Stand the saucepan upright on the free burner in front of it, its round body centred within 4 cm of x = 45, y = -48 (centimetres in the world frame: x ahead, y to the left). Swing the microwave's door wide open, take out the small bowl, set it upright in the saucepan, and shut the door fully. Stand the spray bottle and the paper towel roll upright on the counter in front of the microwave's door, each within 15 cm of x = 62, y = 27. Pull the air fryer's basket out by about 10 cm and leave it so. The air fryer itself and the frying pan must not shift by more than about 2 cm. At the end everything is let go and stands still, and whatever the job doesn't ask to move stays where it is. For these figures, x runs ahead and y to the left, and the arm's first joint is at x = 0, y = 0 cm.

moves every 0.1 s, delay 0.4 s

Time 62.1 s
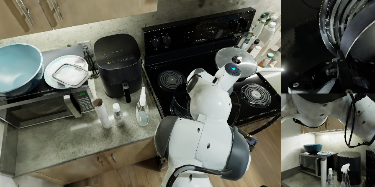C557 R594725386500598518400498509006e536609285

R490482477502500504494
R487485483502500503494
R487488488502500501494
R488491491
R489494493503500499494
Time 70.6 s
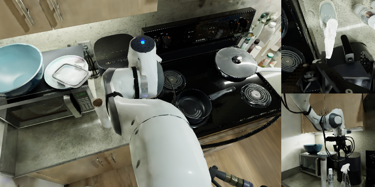C557 R496673368497597522400498492062e514577239

R465498493502499499500
R464498494503498499500
R459498494503498500500
R466499495
R465500495502498500500
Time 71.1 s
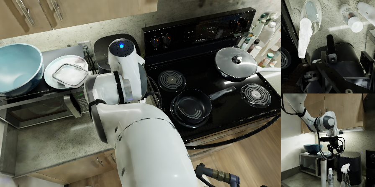C557 R481672366495597523401498487062e512577239

R463500497502498500500
R458501498502498500500
R465501499
R463501501502499500500
R460500503502498500500
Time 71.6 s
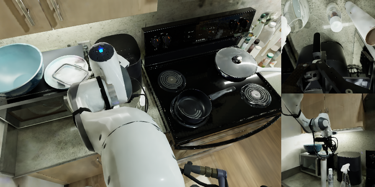C557 R467672363494596526402499482062e510577238

R455500503502497500500
R462500504
R461502504502499500500
R460504505503499500500
R455505505504498500500
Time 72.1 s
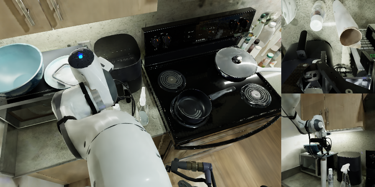C557 R453672360493596528403499477062e507578239

R462505505503499500500
R463511505505500501500
R464517506507500502500
R461523506509500503500
R469521503507500502500
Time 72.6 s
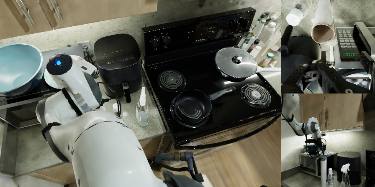C557 R439673359492595530404500473062e504579242

R472527501508501503500
R476528502509502503500
R479529501510502504500
R482527501509502503500
R487522501507502503500
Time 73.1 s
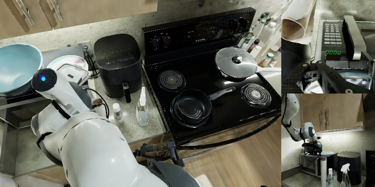C557 R424679359489591539405501470062e500581247

R490517502506502503500
R492513503505502502500
R494510503504502502500
R495509503503502502500
R495508503503502502500
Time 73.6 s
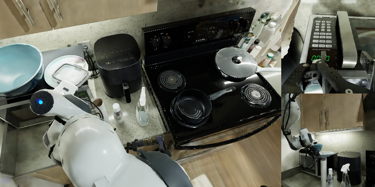C557 R416689358485586549405501469062e496583251

R495508503503502502500
R495508503504502502500
R496507504503502501500
R498505504
R499502505
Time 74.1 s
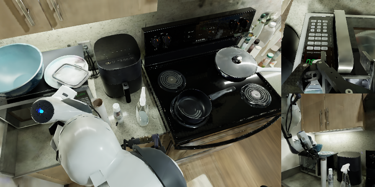C557 R413693358484583553405501470062e494585253

R499500506
R500499506
R500499506
R499499505
R498500504
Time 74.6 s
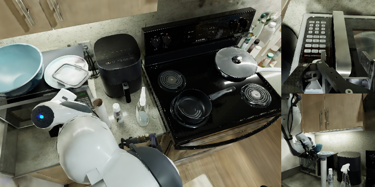C557 R412695357484582555405501470062e492586254

R498500503
hold
hold
hold
hold
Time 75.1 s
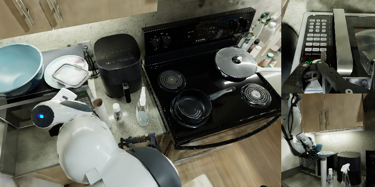C557 R412695359484582556404501471062e492586254

hold
R497503508
R493506516
R491509523500501500500
R489511526
R491511523
R493509519
R496505512
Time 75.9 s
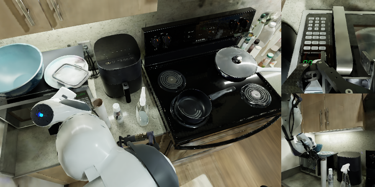C557 R411695360484581556404501471062e491587255

R498502508
R500500504498501500460
R501500502498501500460
R502500501498500499460
R503501500498500499460
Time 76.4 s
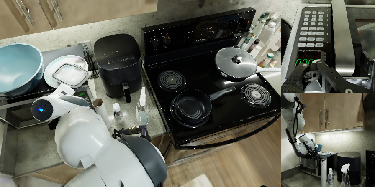C557 R408698367484581557404501472062e487591260

R502501500499500499462
R503501500499500499469
R503501500499500499469
R503501500500500499469
R503501500
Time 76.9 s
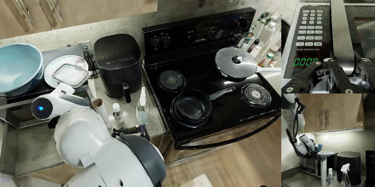C557 R407698368484581556404500472031e487591261

R503501500
R503501500
R503501500
R505501489500504499490
R506501478500508499490
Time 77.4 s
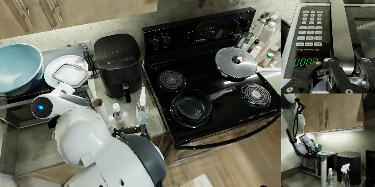C557 R407698368484581556404500472031e487591261

R506501463500513499490
R506501448499517499490
R506501442499516500490
R503501433498517501490
R500501433499516501490
R497500436499516502490
R493500437500516502490
R490500439500516502490
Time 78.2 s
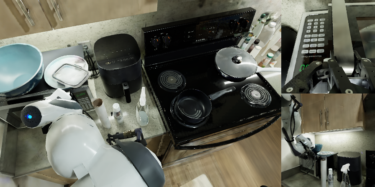C557 R408698360493581558401502486032e486589256

R490500446500514502490
R489500453500511502490
R489500460500510503490
R491500470500507503521
R492500479499504503521
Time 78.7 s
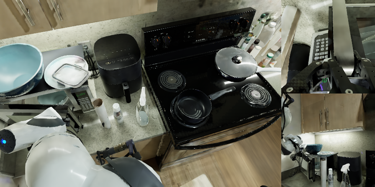C557 R408698341507581558400503507032e487585247

R494500485499502504521
R495499488499502504513
R496499489499502504500
R496499490499502504500
R496499491499501503500
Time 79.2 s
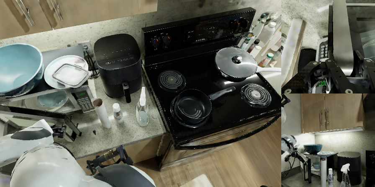C557 R406698332512581558401504516043e486584243

R497498493
R498497495
R499498497
hold
hold
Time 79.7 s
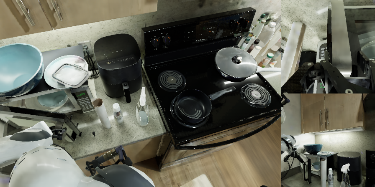C557 R406699330512581557402502518052e486584243

R500478502496495499500
R500455503492490498500
R501437511489484497460
R502427520489480496460
R504446533491479494460
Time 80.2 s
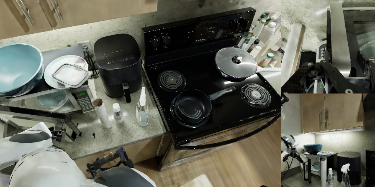C557 R406698328511582557402501518052e488583242

R502470542492480492462
R500492546493481492472
R496505551493481492482
R493511555493480492493
R490512556494481493500
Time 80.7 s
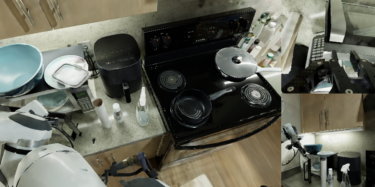C557 R406677333501588547400502498023e495580239

R487524549495478493500
R485536540495475493500
R483546523496473493500
R481551509497473493500
R483540504498479494500
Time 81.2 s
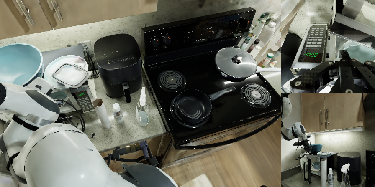C557 R407676348498591540403508475000e493582245

R484526488499481495500
R485514475500482496500
R487506464501481496500
R493504470501485496500
R495503466502484496500
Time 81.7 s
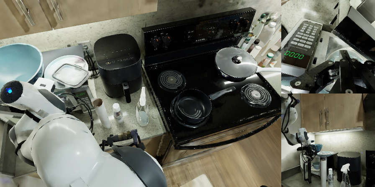C557 R403689353494593536414514451000e487587253

R495502463503483495500
R493502458503481495500
R496502466503485495500
R494502466503484495500
R491502466503482495500
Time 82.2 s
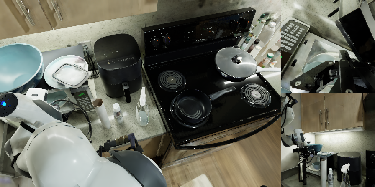C557 R397692342490594534425515436000e488586250

R488501463503481495500
R484502460503480494500
R482502459503479494500
R480502461503479494500
R478502463504479494500
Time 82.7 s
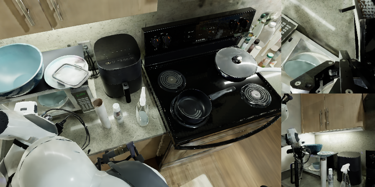C557 R393692326486593533440519422000e490583244

R476502466504479495500
R474502467504479495500
R471502469504478495500
R470502472504479495500
R470502477504481495500
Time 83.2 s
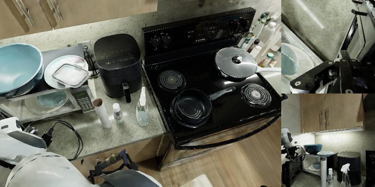C557 R385692310483593532460523411000e490582240

R475502486503485496500
R476503492503487496500
R477503496503488496500
R477504498503489496500
R478504499503490496500
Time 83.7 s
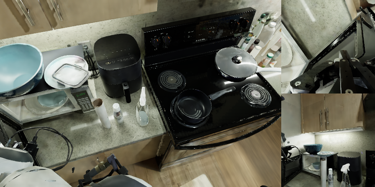C557 R376692295480593530482526405000e489582238

R480504500502491496500
R482504501502492496500
R484504501502493496500
R485504501502493496500
R485504501502493496500
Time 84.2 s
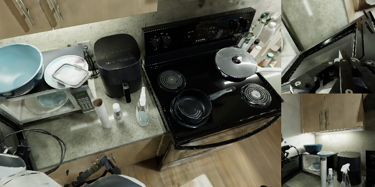C557 R371691290477593529494528404000e487582238

R487503503502495496500
R489503505502496496500
R491503506502497496500
R492504507502497496500
R493504507502497497500
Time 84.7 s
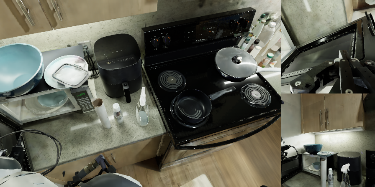C557 R368691288476593528500529404000e486583239

R493504507502498497500
R494503506501498498500
R495502504
R497501502
hold
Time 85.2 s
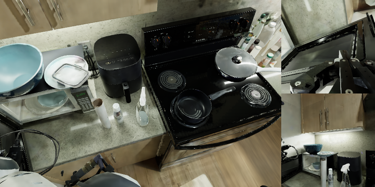C557 R367692288477593529502530405000e485584239

hold
hold
hold
R502499500
R502499500
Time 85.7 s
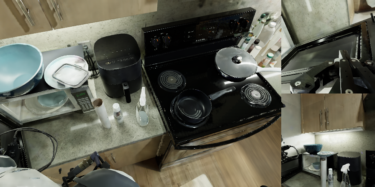C557 R365693290478593529504530405000e483585241

R502499500
R502499500
R502499500
R502499500
R502499500
R502499500
R502499500
R502499500
hold
hold
hold
R502500499
R501501499
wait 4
R505503513503499499500
R511506527506498499500
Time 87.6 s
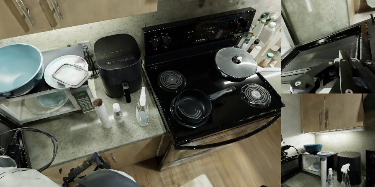C557 R365692290478593529504531405000e483585241

R512507529507498499500
R513509536508498499500
R513510538509498499500
R513512542510497500500
R507511531507498501500
R507513532507498501500
R507514534508498501500
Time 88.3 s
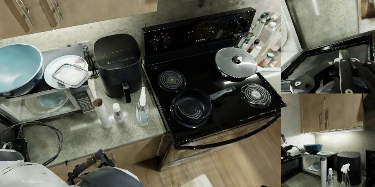C557 R369694297480592534506536407000e484585242

R508515540509498501500
R504514530506499501500
R505514532506499501540
R505514534507498501540
R507515541509498501540
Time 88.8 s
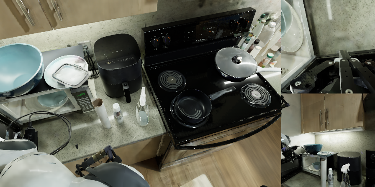C557 R376696312481587545511547413000e484585244

R503513532507498501533
R501515534507498501524
R499515538507498501514
R499516545509497501500
R495514536506498502500
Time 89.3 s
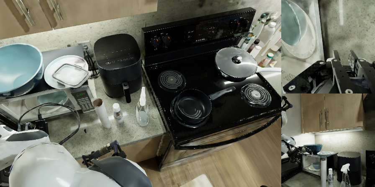C557 R382699325481583553515556418027e483587247

R492517538506498502500
R489518540506498502500
R488519547507497501500
R487517537505498502500
R484519538505498502500
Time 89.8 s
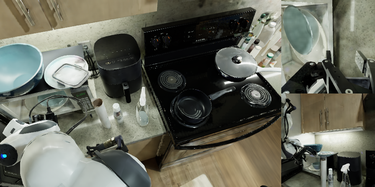C557 R387702338481578560518563424046e481589252

R482518536505498502500
R481518536505498502500
R481518534504498502500
R482516529503498502500
R483515524502498502500
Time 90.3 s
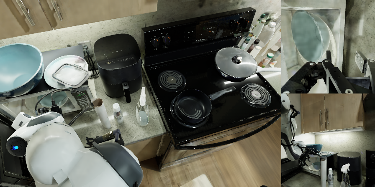C557 R387706350481574565519568429046e477595257

R483513521502498502500
R484512518502498502500
R485511516502497502500
R486511515502497502500
R486511515501498502500
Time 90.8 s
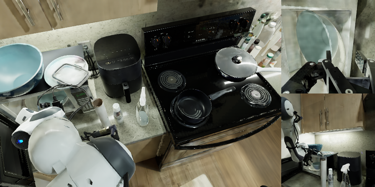C557 R385709359481571567520570432046e473600261

R487511515
R487510512
R488509509
R488509506
R489508504
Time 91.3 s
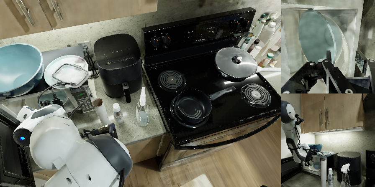C557 R384711363481570569520571433046e471603264

R489508504
R491507504
R494506503
R497503502
hold
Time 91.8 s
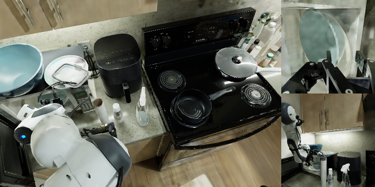C557 R382712365480570569520572433046e471605265

R500498500
R500497499
R501498498
R501499498
R501499498
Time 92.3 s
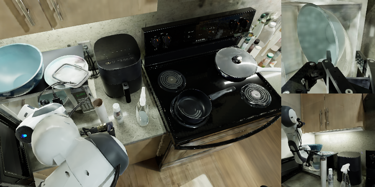C557 R380714366478570568520572433046e469607266

R502499498
R502499498
R502499499
R502499499
R502499499
R502499499
R502499498
R502499499
R502499498
R502499498
R502499499
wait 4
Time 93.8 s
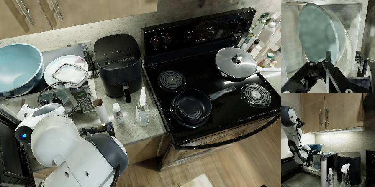C557 R380713366478570568520572433046e469607266

hold
R498506507501500499500
R497512514
R495518522
R492524529502499500500
R489526532
R487526532
R486522527
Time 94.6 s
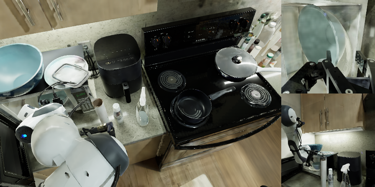C557 R381714366479570568520572433046e469607266

R486518522
R486512516
R487509512
R489507509
R490506508
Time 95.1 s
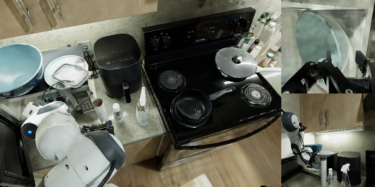C557 R381720373480569570520572434046e467614270

R491506507500497501460
R491507507500497501460
R492507507500498501460
R494505505500498500467
R496503503500499500478
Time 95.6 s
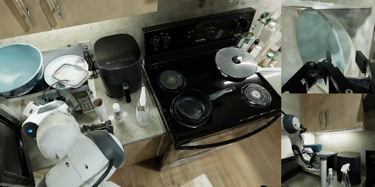C557 R380721375480568570519573434045e466616271

R498499502500500500487
R499496501500500500493
R500495500500501500493
R501496499500501500493
R502498498
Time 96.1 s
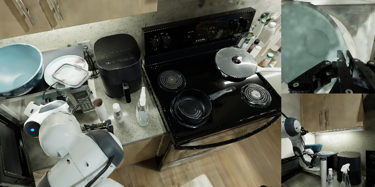C557 R378724377478568570521573435007e465619273

R502499497
R502499498
R503499498
R503497483496501499493
R504495468492501497493
R505494466491500497493
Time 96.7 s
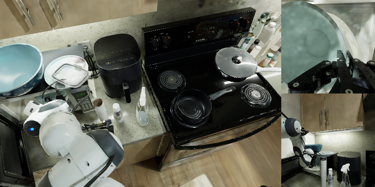C557 R377723377478568570521573435007e465620273

R509491459490500496493
R513490455490501496493
R516490452489501495493
R517489449489502495493
R519488447490502495493
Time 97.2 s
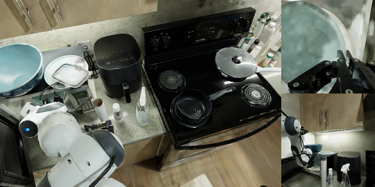C557 R376723371478573565521569430007e466617272

R521487446490503495493
R520490459493502496493
R520489459492502496493
R520489458492503497493
R521489453491503496493
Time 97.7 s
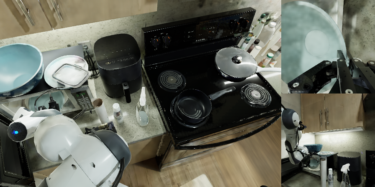C557 R377720355482581555522558422007e471607268

R518490463493502497493
R519487462493502497493
R520485460492503497493
R520484459492503496493
R518485466494503497493
